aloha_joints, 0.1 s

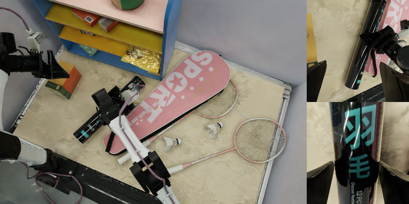R joints 57 143 123 -42 25 77, 351 170 38, 58 13 -81, -33 -87 -37, 70. L joints 28 93 91 -66 43 9, 338 367 239, 58 -46 -68, -1 -83 56, 85. Camera 135 -106 1047, 27 11 -95, 39 -92 0
[0.495, 1.617, 1.593, -1.151, 0.745, 0.164, 0.99, 1.001, 2.492, 2.154, -0.735, 0.443, 1.339, 0.81]

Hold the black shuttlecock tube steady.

[0.495, 1.617, 1.593, -1.151, 0.745, 0.164, 1.00, 1.002, 2.495, 2.155, -0.732, 0.441, 1.337, 0.34]
